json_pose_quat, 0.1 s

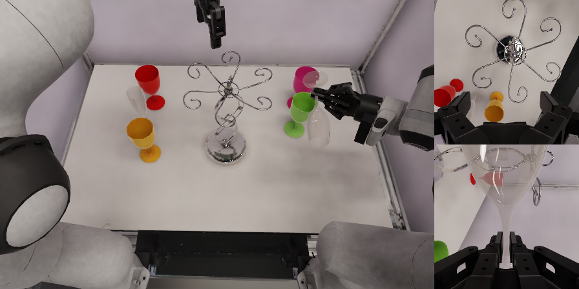R 440 -255 300, 51 84 -18, 7 17 98, 8. L 441 43 506, 0 -2 -100, -93 -37 1, 85. Camera -98 9 947, 50 2 -87, 3 -100 -1
{"right": {"position": [0.440, -0.255, 0.300], "rotation": [0.182, 0.194, 0.743, 0.614], "gripper": 0.008}, "left": {"position": [0.441, 0.043, 0.506], "rotation": [0.010, 0.827, -0.563, 0.005], "gripper": 0.085}}

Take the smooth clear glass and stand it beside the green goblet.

{"right": {"position": [0.419, -0.252, 0.287], "rotation": [0.067, 0.355, 0.705, 0.611], "gripper": 0.000}, "left": {"position": [0.431, 0.055, 0.503], "rotation": [0.000, 0.822, -0.569, 0.000]}}
